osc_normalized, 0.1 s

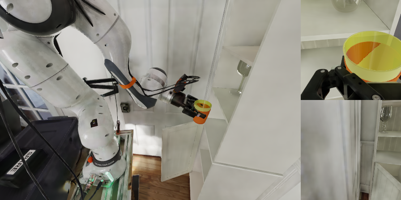R 467 76 -3, 85 -41 -34, -43 -90 1, 73. Camera 187 -360 355, 5 85 -53, 100 -8 -4

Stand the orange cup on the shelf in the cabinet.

[-0.003, -0.013, -0.089, 0.003, 0.003, 0.019, 0.24]
